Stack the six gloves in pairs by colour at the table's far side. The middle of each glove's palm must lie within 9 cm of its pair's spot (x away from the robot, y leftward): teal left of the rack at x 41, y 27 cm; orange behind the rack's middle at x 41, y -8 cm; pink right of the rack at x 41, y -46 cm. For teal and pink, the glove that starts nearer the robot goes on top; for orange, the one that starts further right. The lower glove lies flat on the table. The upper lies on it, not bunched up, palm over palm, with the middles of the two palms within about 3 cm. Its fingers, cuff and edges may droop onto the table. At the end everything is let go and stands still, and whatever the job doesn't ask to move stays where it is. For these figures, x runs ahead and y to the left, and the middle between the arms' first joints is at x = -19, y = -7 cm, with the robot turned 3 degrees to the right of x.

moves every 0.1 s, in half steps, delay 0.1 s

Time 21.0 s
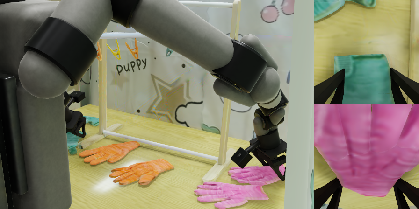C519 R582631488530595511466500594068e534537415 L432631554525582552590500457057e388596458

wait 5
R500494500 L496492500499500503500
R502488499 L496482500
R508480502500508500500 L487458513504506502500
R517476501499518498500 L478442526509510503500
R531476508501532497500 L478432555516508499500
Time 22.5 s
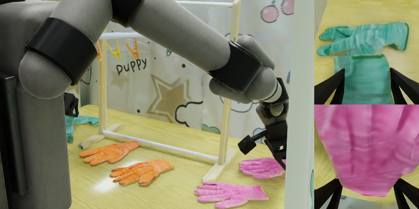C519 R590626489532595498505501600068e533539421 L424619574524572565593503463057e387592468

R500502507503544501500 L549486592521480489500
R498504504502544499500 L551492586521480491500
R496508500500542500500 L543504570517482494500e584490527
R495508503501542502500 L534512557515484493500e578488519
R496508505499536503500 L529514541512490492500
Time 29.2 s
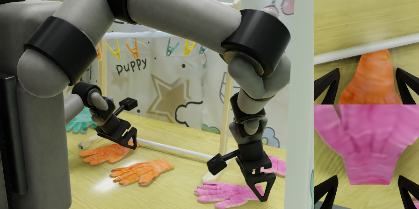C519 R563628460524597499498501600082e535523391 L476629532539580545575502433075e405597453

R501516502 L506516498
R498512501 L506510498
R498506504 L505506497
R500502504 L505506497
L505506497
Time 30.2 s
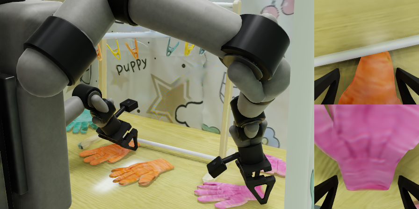C519 R563630461524597500497501600082e535525392 L477630533540579546574501433075e405597452

R500506500 L504504495
R500506500501500502495 L502504496499502498495
R498502501503500501495 L502502496499502498495
R499502498500500500494 L501502497499502498494
R499502498500500500494 L500500500500500500494
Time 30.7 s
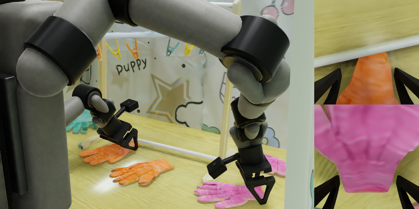C519 R563631461524597501497500600077e535526392 L477631532541579545574500433071e405597452

R501502497500500500494 L500500500500500500494
R498502497500500500494 L499500498500500500494
R499502498500500500494 L499500498500500500494
R500500500500500500494 L500500500500500500494
R500500500500500500494 L500500500500500500494
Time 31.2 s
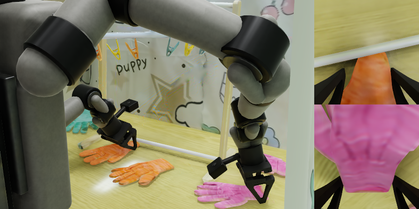C519 R563631461524597501497500600066e535526392 L477631532542579545574500433060e405597452

R500500500500500500494 L500500500500500500494
R500500500500500500494 L500500500498500501494
R500500500500500500494 L500500500500500500494
R500500500500500500494 L500500500500500500495
R500500500500500500494 L500500500500500500495
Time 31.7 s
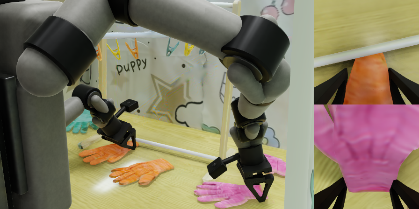C519 R563631461524597500497500600055e535526392 L477631532542579545574500433054e404597452

R500500500500500500494 L500500500500500500507
R500500500500500500495
R500500500500500500507
hold
hold
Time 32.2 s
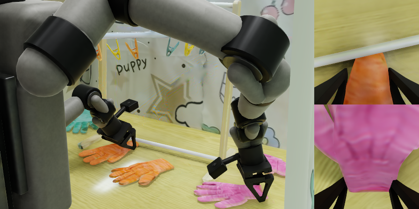C519 R563631461524597500497500600054e535526392 L477631532542579545574500433054e404597452

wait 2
R500496500 L501494497
R500492500 L497490495
R501482502500494500500 L491490487
R501474502501488502500 L487494480
R511464510500478500500 L485488476
R522458516500470500500 L487480475
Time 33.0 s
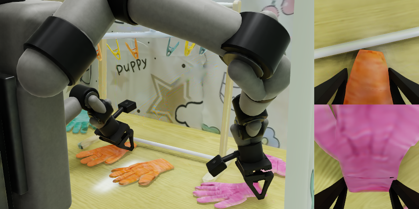C519 R562629461522598502490500600054e535524392 L475630529541580544574499433054e403598451

R533454529501468497500 L489466483
R539450535503468493500 L494458490
R539460542504468495500 L506450510503502498500
R539470546504466495500 L521450522505504497500
R544480550505468492500 L545452540511508491500
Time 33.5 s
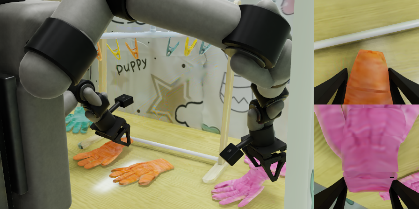C519 R569620467522597508465501594054e535521393 L473625526541580544574499432054e402598449

R539486553506470491500 L561462547512514485500
R536490556507472493500 L577476553513520482500
R535492554507472493500 L582480561515522483500
R533494552509474492500 L582484564516524485500
R530496550509478492500 L583486563515526486500
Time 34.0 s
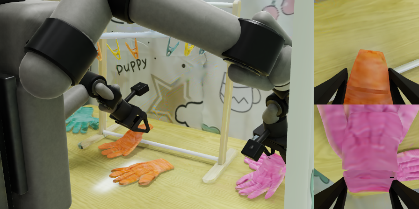C519 R582617480527594520439500580054e536527403 L491618538557570544562499422054e406594464

R525498546509480492500 L586492559511530488500
R521502544507480493500 L589494557508534490500
R520506542507482493500 L585498548503540498500
R519506545509484492500 L583500540500542504500
R516510544511484491500 L575498528503544508500
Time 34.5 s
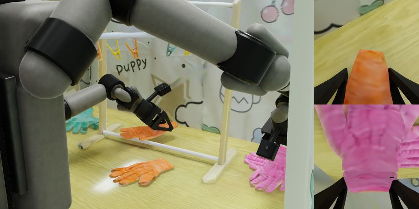C519 R589617491530590532426501567054e536533412 L511622551571565526536498407054e412585482

R516514544512484492500 L569500515505546508500
R515518538512486492500 L557500504509542506500
R510520534511490491500 L548498500510538505500
R506520527510492494500 L542498492511538502500
R505516523508492495500 L539498487513536501500
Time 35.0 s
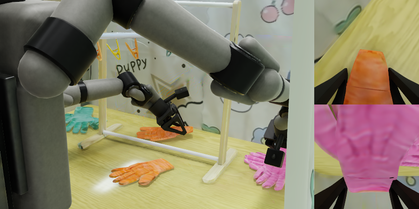C519 R593621499532585543418502558054e534539419 L524626553572570503501503400054e422571496

R507510519507494496500 L534494486513532499500
R504506517505496497500 L531494482511530495500
R503502512 L523492488508522495500
R502500511e495492515 L516492492507514496500
R504498507503500498527e498490511 L512490497506508498522
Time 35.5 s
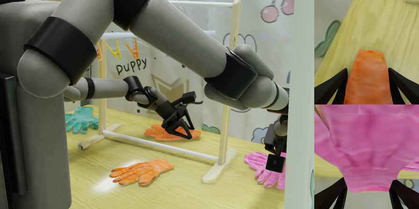C519 R594625502532583546416502554054e532542423 L529628549572569491478511403054e428565498

R502492506503500498527 L509492496504504500522
R503488508503500498517 L508490497502504499514
R503492505 L506492498
R507492503 L506492498
R506494501 L506492498
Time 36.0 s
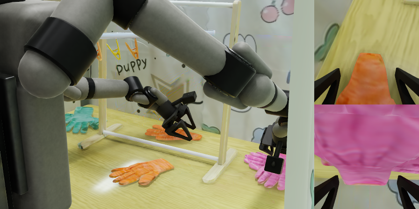C519 R593625503532582548416502554079e532541424 L530628549572568491476512404074e429564498

R503496501 L504492500
L504496500
hold
hold
R497500502
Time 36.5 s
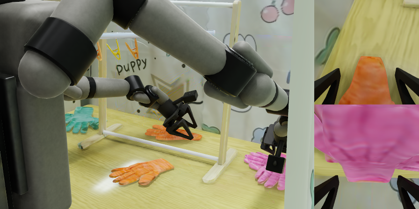C519 R594624502533582548416502554079e532541424 L531627549573568490475513404074e429564498

hold
hold
hold
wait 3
R500494500 L497492499
R499488498 L494486499
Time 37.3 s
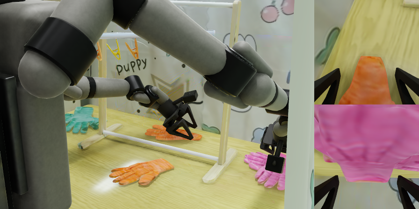C519 R594624503533582548416502554079e532541423 L530627549573568490475513404074e428564498

R492472491499500503500 L490472495501498497500
R486462483 L484470489500496496500
R473460458493504504500 L472476478497492492512
R458464439489508509500 L463482472497486488512
R442474421487510513500 L454494454495484484508
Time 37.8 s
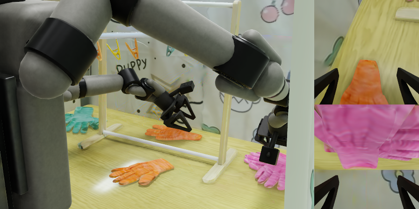C519 R587617499530583547416499555079e535534413 L528617546577564492478515404081e418570497

R435478413486510511500 L446504442492482484500
R430482409484512512500 L437512428485478484500
R429480412485514514500 L435512421479474485500
R431476418487514513500 L431512411473470491500
R432476420486514511500 L426510410468466499500
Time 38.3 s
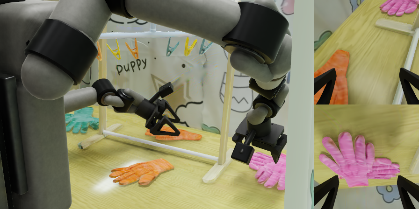C519 R566613478521592533423495563079e535519395 L515615530586551501498506400085e398584484

R430478421484516512500 L429510401469464508500
R429478422484516512500 L434512397473464517500e475540397
R430478424486516511500 L448514400480464525500
R430480424485518510500 L458514406490464528500
R438482433487516509500 L472510427500470526500
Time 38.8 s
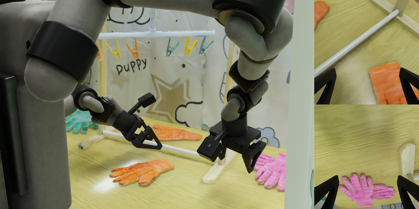C519 R546609458513598517433496574079e530507383 L499618507575564517531489406085e390594462

R447484444488512508500 L480510446505474526500
R464488459491510504500 L486510464506480520500
R471490469492508503500 L492510472506484513500
R487494487 L491510487504490509500
R498496497 L493508493499496506500e509502480
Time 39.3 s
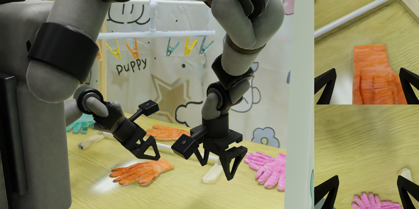C519 R533606446508599506440500580079e525501376 L495620496560573533549499413085e396596449

R504498502
R506498501 L500500493
R506498501 L500500493
R504498502 L500500496
R503500501
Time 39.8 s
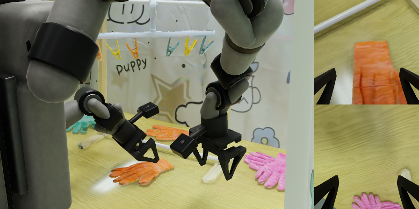C519 R533606446508599506440500580079e525500376 L495621496558574534550501413085e397596447

hold
L512504504
L525508510500502500500
L539518516
L543522520500504500500
L534528519
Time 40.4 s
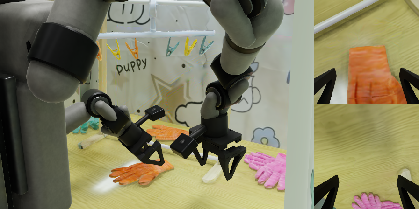C519 R533606446508599506440500580079e525500376 L499624497557576532549500413085e401597448

L521532515
L510528505e508502490
Re500500500 L504512502e502500496
L502506503
L502510503
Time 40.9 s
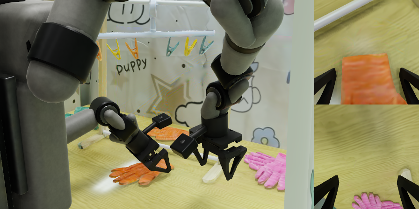C519 R533606446508599506440500580079e525500376 L504629498558575531548499412085e404597449

L500514507
L499508506
L499504506
L499504506
L499504506
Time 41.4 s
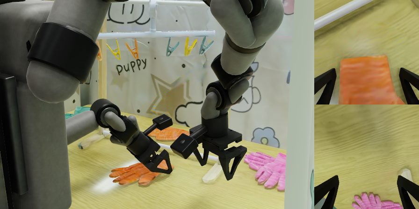C519 R533606446508599506440500580079e525500376 L504630498559575531548499412085e404597449

L497504507
L498504504
L498504504
L498504504
L498504504
L497504502
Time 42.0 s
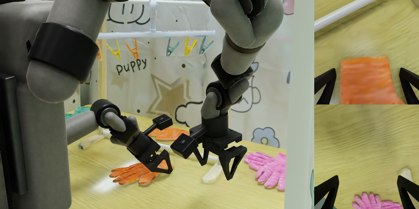C519 R533606446508599506440500580079e525500376 L504630499559575531548499412085e404597449

L497504502498500501495
L497504502498500501495
L498504501500500500494
L499504498500500500494
L498504497500502500494
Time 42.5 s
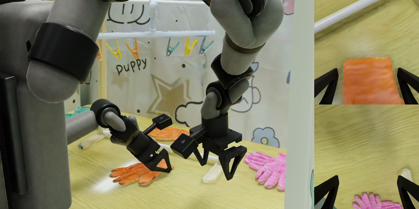C519 R533606446508599506440500580079e525500376 L504630500559574532548499413078e404597449

L500504496498502501494
L500502496498502501494
L500502496500502500494
L500502496500500500494
L501500497500500500494
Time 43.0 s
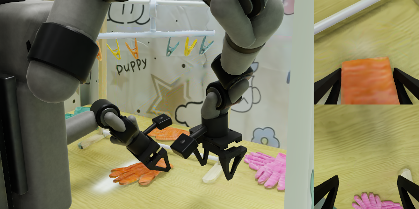C519 R533606446508599506440500580079e525500376 L504630500559574532548500412068e404597449

L501502497498500501495
L501502497498500501495
L499502498500500500507
hold
hold
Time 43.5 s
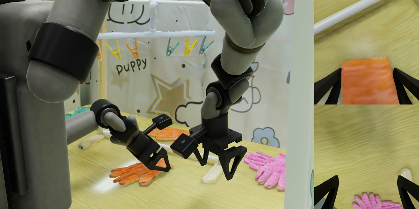C519 R533606446508599506440500580079e525500376 L504630500559574532548500412068e404597450

hold
L501490497
L500480500
L505458518501504502500
L515438535502506499500
L535424566504500500500e555490545
L546424582506494501500e579482549
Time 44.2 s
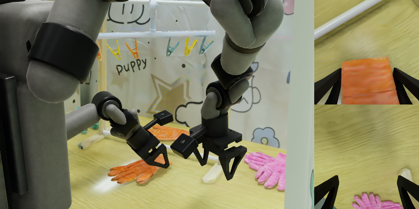C519 R533606446508599506440500580079e525500376 L503628500557577529545500411068e405596453

L554442596504484502500
L557464596502480503500
L557476596502474499500
L555472597500470493500
L554472599502464484500
